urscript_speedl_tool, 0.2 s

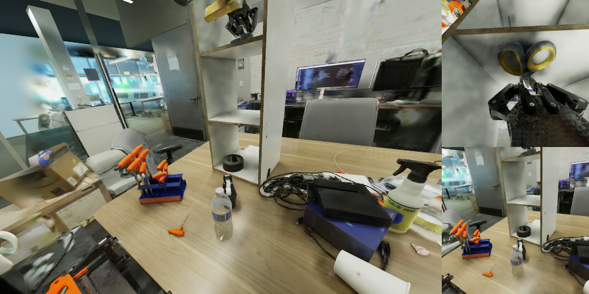R 128 -151 713, 48 73 49, -74 4 67, 20. Camera 487, -3 41 91, 100 8 0

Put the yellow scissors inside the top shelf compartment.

speedl(in_tool([-0.004, 0.004, 0.018, 0.00, 0.00, 0.00]), a=5)
rq_move(255)
